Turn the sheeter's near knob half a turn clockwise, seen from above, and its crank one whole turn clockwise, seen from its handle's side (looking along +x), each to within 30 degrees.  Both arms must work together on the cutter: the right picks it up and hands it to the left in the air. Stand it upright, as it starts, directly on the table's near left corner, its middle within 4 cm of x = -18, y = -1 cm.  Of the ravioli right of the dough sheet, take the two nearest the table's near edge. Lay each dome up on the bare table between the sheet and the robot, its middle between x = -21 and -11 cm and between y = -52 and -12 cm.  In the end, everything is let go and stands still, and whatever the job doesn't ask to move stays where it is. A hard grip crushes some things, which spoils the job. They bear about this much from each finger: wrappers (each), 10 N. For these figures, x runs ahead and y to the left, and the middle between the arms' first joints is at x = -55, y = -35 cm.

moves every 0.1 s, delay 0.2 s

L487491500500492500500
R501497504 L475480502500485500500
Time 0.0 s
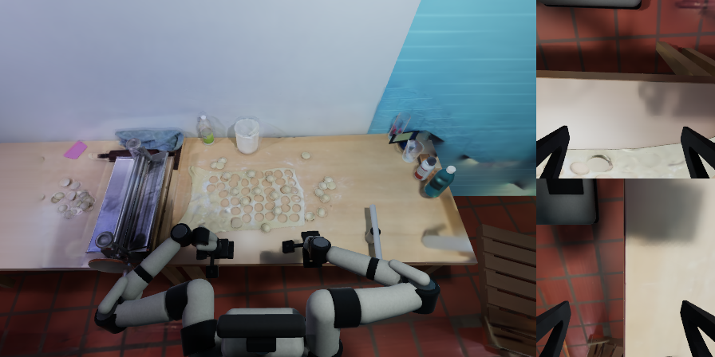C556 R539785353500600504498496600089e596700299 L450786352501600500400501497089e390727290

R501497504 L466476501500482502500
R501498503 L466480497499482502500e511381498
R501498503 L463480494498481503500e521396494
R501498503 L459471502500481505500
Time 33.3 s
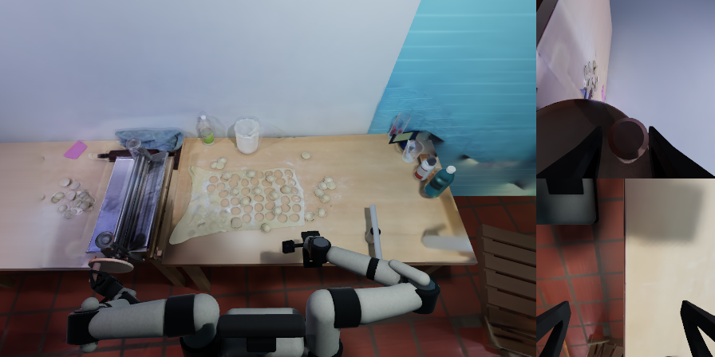C556 R539785353500600504498496600089e596700299 L336778334417506555494400501037e396690277

L501500501501500480500
L502500502502500480500
L502499504502500480500
L501499504502500480500
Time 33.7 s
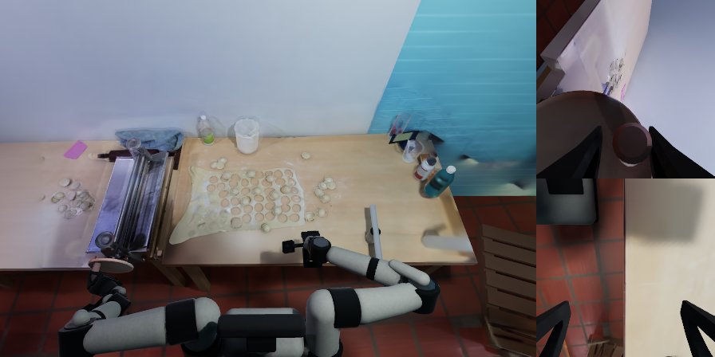C556 R539785353500600504498496600089e596700299 L336780332421529555466406501037e397685270

L500499502502500480500
L499499501501499480500
L498499501501499480500
L499499501502500480500
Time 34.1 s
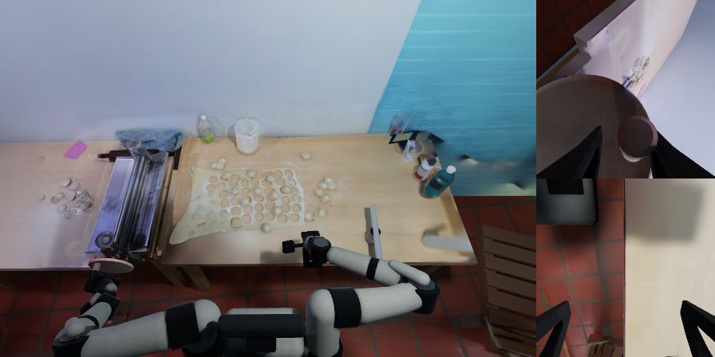C556 R539785353500600504498496600089e596700299 L338780333433549555441419500037e398682265

L499499501502500480500
L499499501501499480500
L500500501501500480500
L501501501501500480500
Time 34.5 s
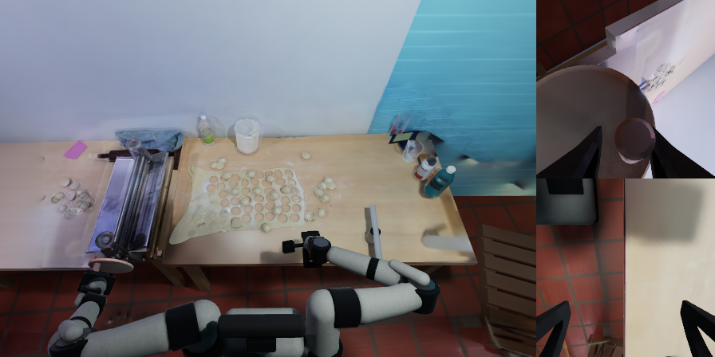C556 R539785353500600504498496600089e596700299 L338780334449565556421439499037e398681264

L501501501501500480500
L503501504501501480500
L503501504501501480500
L502501503501500488500
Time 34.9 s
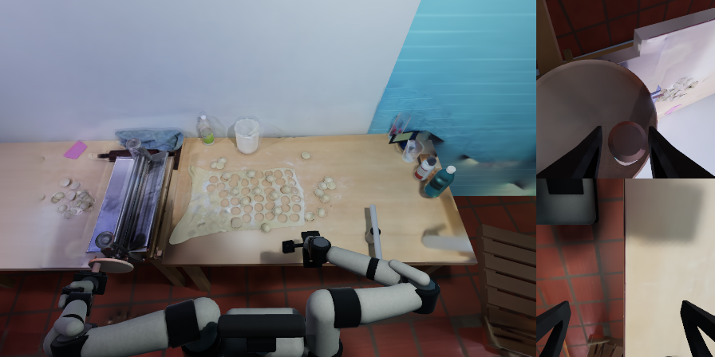C556 R539785353500600504498496600089e596700299 L338780333468576556407463497037e398682267

L501501503501500496500
L501500504
L502500504
L502499504
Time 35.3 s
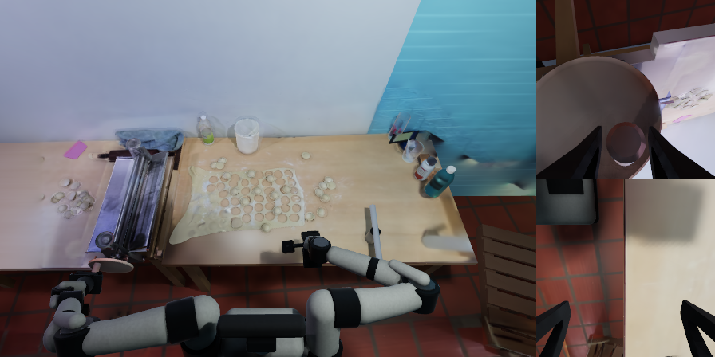C556 R539785353500600504498496600089e596700299 L338780333478580556403476497037e397683270

L502499504
L501500504
L501500502
hold
hold
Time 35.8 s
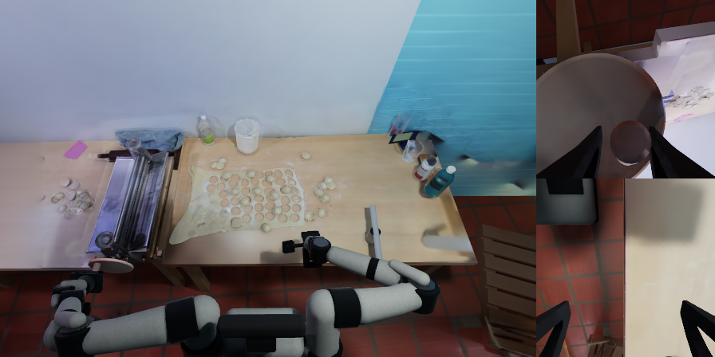C556 R539785353500600504498496600089e596700299 L338780334479580557403476497037e397684270

L499499500500500501463
L499499500500500501463
L502500500500501500477
L501500500500501500477
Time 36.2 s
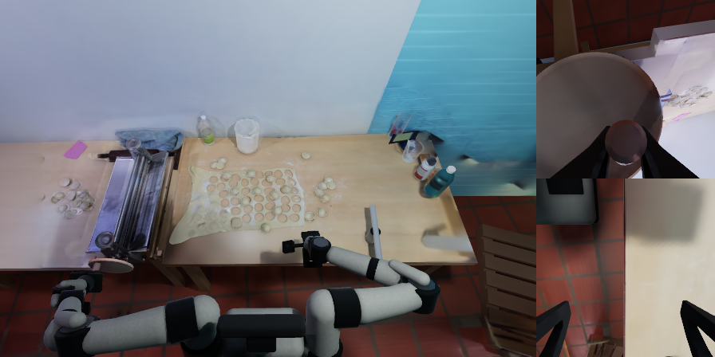C556 R539785353500600504498496600089e596700299 L338780334478579557403475497023e397683270

L501500500500501499477
L505498500500501508490
L508496500500501516490
L510496500500500520490
L509496500499499519490
L511497501499500520490
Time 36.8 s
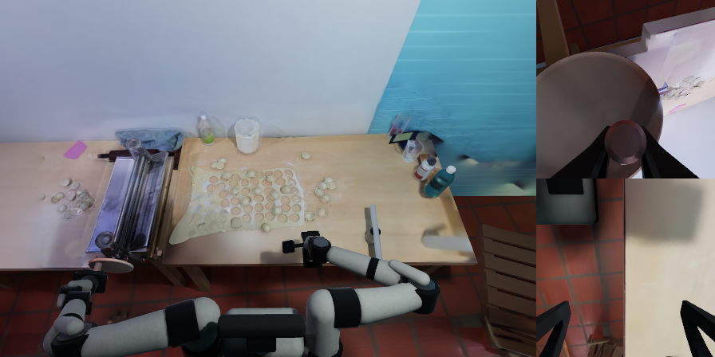C556 R539785353500600504498496600089e596700299 L339779334467575557408461498023e398682266

L511498500500500520490
L510499500500500520490
L510499500499499520490
L511500500499499520490
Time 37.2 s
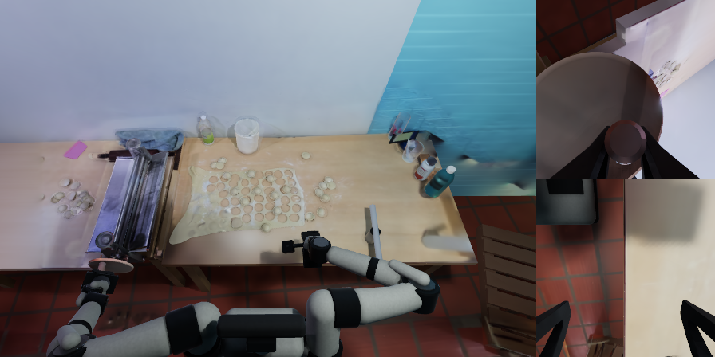C556 R539785353500600504498496600089e596700299 L343778334448563557422437498023e400680260

L511501500500500520490
L510502500500500520490
L510502500500500520490
L510503500499500521490
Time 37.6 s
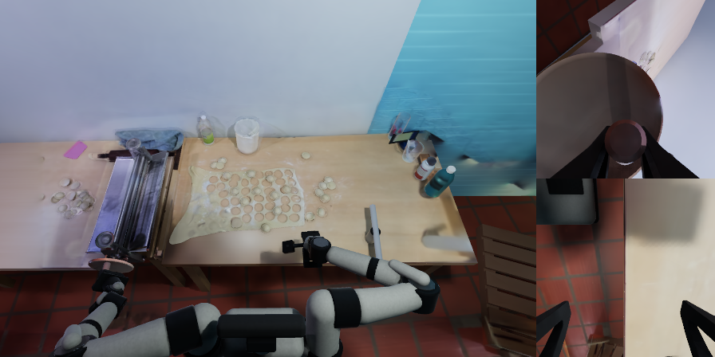C556 R539785353500600504498496600089e596700299 L346778334432547556442418498023e400681261

L510503501499500521490
L510504500499500521490
L509505500499500521490
L506504500500500513490
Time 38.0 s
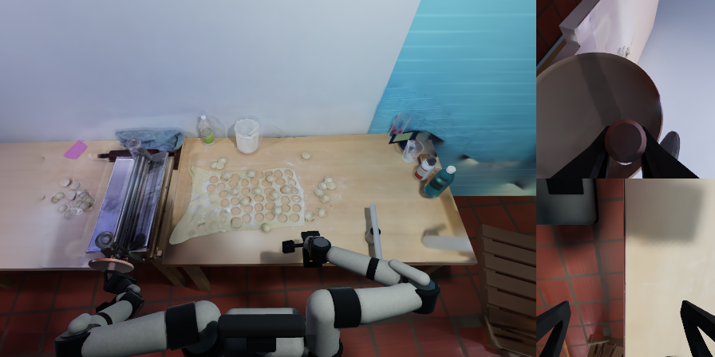C556 R539785353500600504498496600089e596700299 L350779334421526556468405499023e398684268

L506504500500500511490
L505504500499500512490
L506505500499500513490
L503504499499500508490
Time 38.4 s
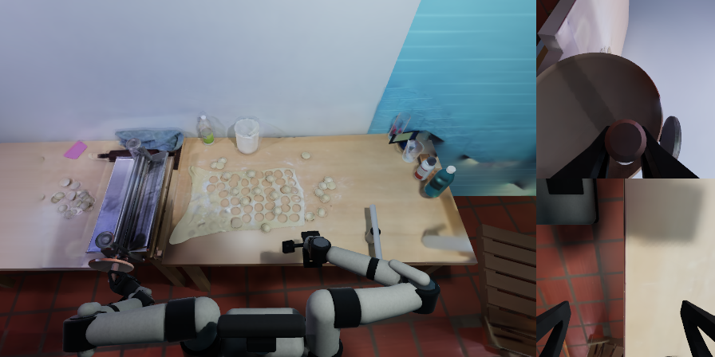C556 R539785353500600504498496600089e596700299 L352780334417510555487401499023e396688276

L504504499499500507490
L504504499499500509490
L505506499499500511490
L505505499499500511490
